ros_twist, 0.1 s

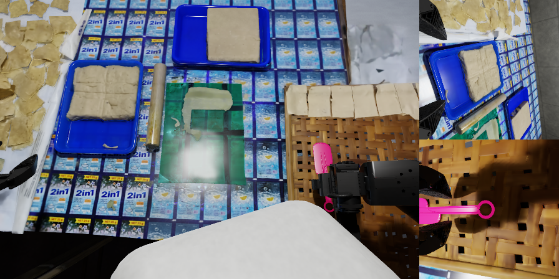R 280 -323 61, 16 -24 -96, 5 97 -24, 36. L 369 454 222, 74 -30 -61, -36 -93 1, 92. Camera 155 17 871, 32 -1 -95, -4 -100 0

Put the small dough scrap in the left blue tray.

right_twist: {linear: {x: -0.030, y: -0.018, z: 0.177}, angular: {x: 0.00, y: 0.00, z: 0.00}}
right_gripper: {position: 0.036}
left_twist: {linear: {x: 0.000, y: 0.000, z: 0.000}, angular: {x: 0.00, y: 0.00, z: 0.00}}
left_gripper: {position: 0.092}
